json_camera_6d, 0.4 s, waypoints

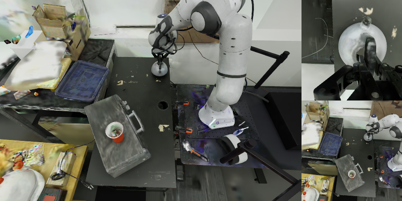R 72 -315 1199, 0 55 83, -100 0 0, 21. Camera 950, 0 -56 -83
{"arm": {"position": [0.072, -0.315, 1.199], "rotation": [-0.001, 0.834, -0.551, -1.000, 0.000, 0.002], "gripper": 0.021}}

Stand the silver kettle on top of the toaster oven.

{"arm": {"position": [0.039, -0.319, 1.088], "rotation": [0.158, 0.818, -0.554, -0.987, 0.130, -0.090], "gripper": 0.000}}
